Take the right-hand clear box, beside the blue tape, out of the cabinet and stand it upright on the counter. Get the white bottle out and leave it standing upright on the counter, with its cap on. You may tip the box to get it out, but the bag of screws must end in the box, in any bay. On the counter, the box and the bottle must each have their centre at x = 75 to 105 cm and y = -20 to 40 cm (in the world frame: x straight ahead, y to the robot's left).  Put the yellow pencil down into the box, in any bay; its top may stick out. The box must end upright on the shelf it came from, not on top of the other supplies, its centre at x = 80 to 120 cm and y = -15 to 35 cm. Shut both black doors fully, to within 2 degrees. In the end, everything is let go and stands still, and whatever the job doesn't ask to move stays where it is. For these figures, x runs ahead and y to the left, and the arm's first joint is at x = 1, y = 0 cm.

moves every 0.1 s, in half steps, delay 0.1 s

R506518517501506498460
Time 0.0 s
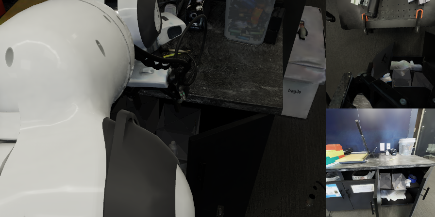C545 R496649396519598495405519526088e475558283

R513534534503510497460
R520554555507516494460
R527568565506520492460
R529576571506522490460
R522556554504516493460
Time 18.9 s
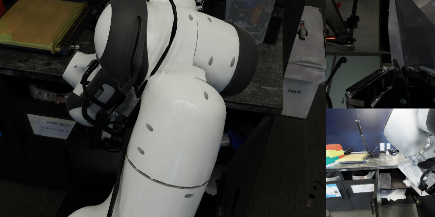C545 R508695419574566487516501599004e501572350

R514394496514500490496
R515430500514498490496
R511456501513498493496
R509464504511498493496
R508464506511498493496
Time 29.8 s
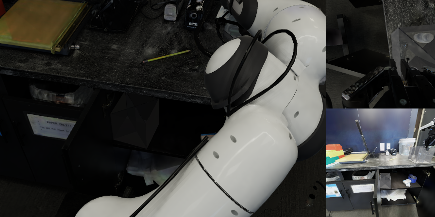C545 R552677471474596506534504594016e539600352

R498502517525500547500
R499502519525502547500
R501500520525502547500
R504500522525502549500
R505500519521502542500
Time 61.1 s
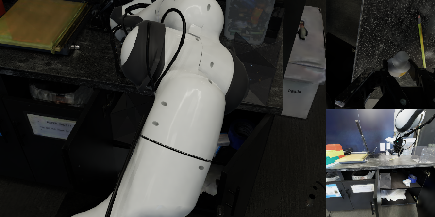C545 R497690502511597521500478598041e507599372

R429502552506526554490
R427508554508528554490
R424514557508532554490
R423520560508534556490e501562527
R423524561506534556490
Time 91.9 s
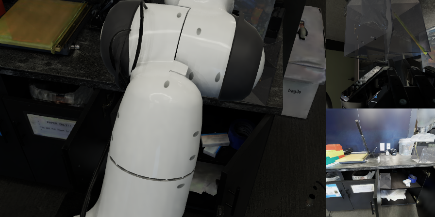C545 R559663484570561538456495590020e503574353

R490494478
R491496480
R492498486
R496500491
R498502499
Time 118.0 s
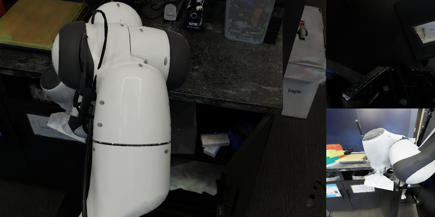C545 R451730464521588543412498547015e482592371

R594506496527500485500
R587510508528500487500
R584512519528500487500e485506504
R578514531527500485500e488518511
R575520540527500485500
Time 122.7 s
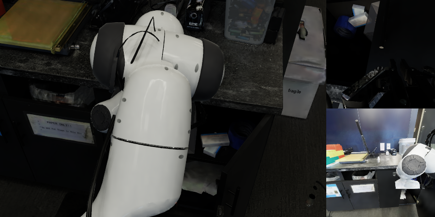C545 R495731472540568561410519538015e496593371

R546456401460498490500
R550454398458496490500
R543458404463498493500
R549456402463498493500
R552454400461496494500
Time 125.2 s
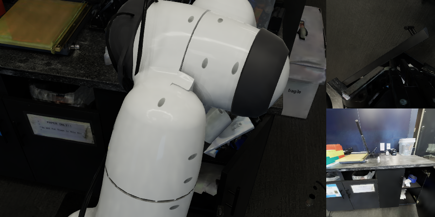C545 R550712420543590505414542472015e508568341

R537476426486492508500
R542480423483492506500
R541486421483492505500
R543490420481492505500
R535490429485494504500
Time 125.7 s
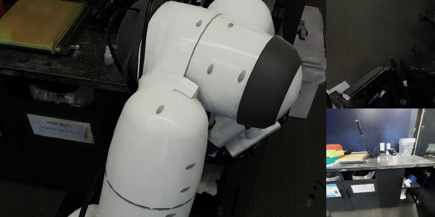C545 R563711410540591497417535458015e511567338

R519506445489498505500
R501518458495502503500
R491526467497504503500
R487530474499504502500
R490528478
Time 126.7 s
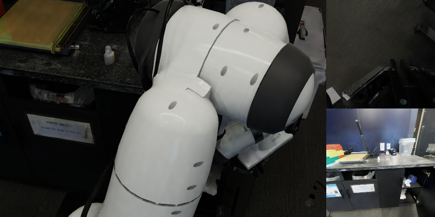C545 R565719403539592491418530451015e515570339

R495508497506508498500
R496504499506508500500
R494500500506508500500
R494498500508508500500
R493498498506508500500
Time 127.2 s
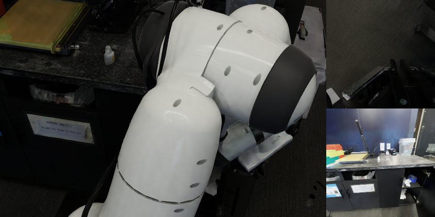C545 R566720404539592491418530452015e516571340

R493498496506508500500
R492498494504506499500
R492498494
R494498491
R496496493
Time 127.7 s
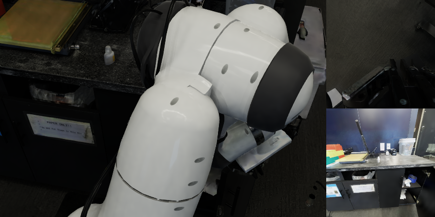C545 R565720404539592492416532456015e515571341

R498494494
R501492496
R499492498
R499494498
hold
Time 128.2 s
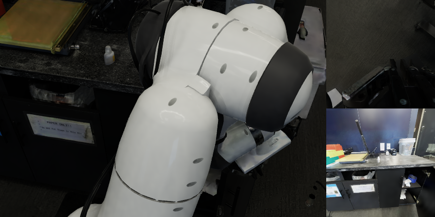C545 R565720403539592493416532456015e515570340

hold
hold
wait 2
R497532505
R494560508
R492566508
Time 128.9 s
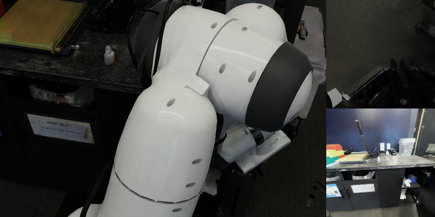C545 R564721403540591493417533455015e515571341

R481560522
R475542538
R472526544
R470516545
R467514542503502497500
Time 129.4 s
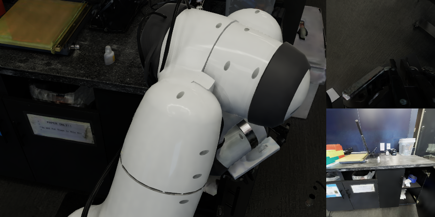C545 R558727405539592493417532455015e515573345

R463512541505504497500
R450514546510506491500
R439514551513508488500
R431516561522512482500
R428518566529518478500
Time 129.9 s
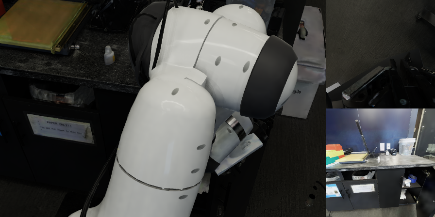C545 R549727412543590500417539460015e511574348

R435518575537520476500
R441518582540520477500
R464516569532516481500
R468518576533514485500
R472518584536516487500
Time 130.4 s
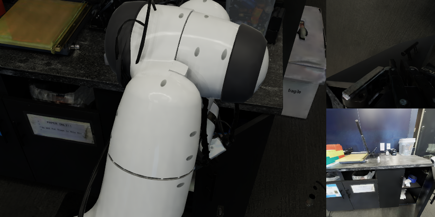C545 R535728424554582516420557481015e504576354

R480518573530512490500
R477522585535514491500
R475524593541516491500
R475526604548518494500
R474528608553516497500
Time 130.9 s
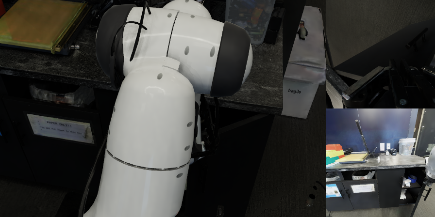C545 R531729435559575529422562501015e501580359

R480532606554516500500
R488534604554514502500
R501536605553514507500
R511540605554514509500
R520542602553514511500
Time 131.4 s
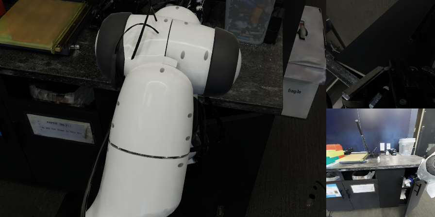C545 R529731451561563548421555528015e500588366

R526544599551512514500
R528544590545510515500
R531542581541508514500
R528536569530508511500
R522532560521506509500
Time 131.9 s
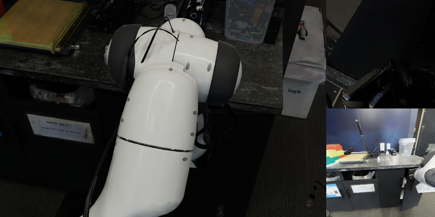C545 R533735465559553562419538545015e503596372

R516526554512506505500
R513522550507504502500
R510522547
R511522543
R510524539
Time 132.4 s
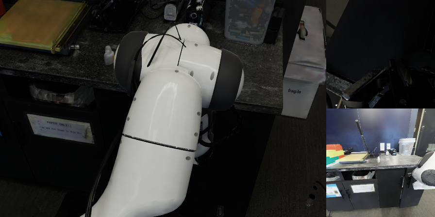C545 R536736472559550564419534548015e504601374

R509526535
R507526525
R505526517
R497516490
R491506467
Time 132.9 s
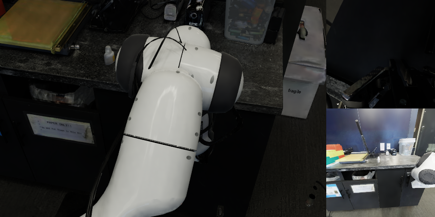C545 R536736474559549564419533549015e504602374

R484484438496500501540
R477460411496500501540
R473430397498502501540
R473410389499502498540
R482426414501502498540
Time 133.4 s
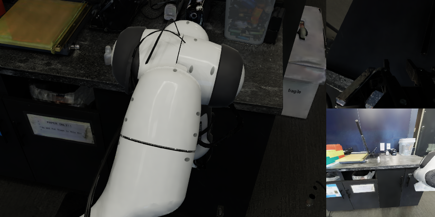C545 R532731463558552563418533547046e503595370

R491448440501502498540
R497472466501502496533
R501490481501502496524
R502498491501502498515
R501500496501502498506
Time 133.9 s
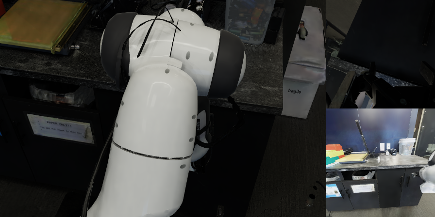C545 R531725456558551564419534547088e501586365

R501500498
hold
hold
hold
hold
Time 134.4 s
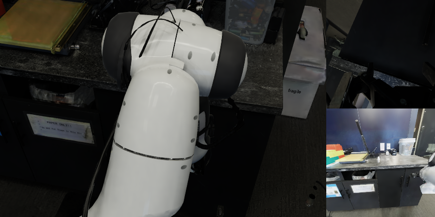C545 R531725456559550564419534548088e502586365

hold
hold
hold
hold
hold
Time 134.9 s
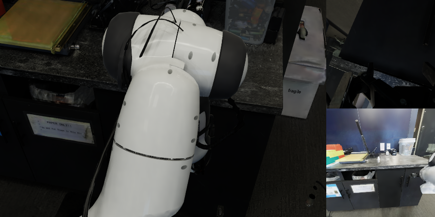C545 R531725456559550564419534548088e502586365

hold
hold
hold
hold
hold
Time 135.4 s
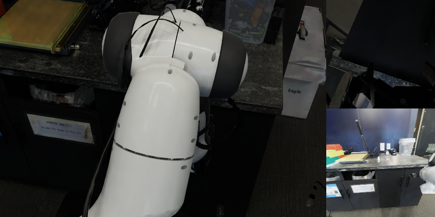C545 R531725456559550564419534548088e502586365

hold
hold
hold
hold
hold
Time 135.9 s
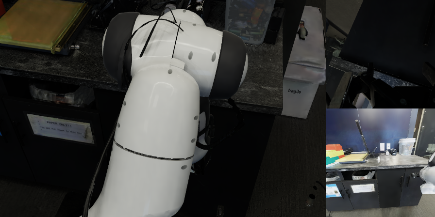C545 R531725456559550563419534548088e502586365

done
